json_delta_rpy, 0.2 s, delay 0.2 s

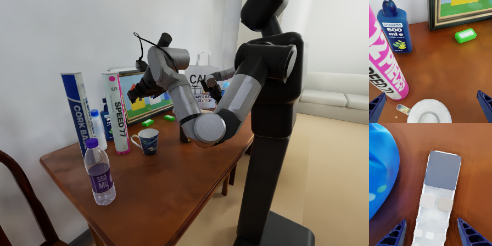R 331 -363 18, -37 -33 -87, -66 75 0, 59. L 438 319 271, 77 -23 -60, -26 -97 4, 103. Camera -142 802 476, 54 -74 -40, -81 -59 0

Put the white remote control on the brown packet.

{"right": {"position": {"x": 0.5, "y": -0.3, "z": -0.4}, "rotation": {"roll": 0.0, "pitch": 0.3, "yaw": 0.0}, "grip": 0.19}}
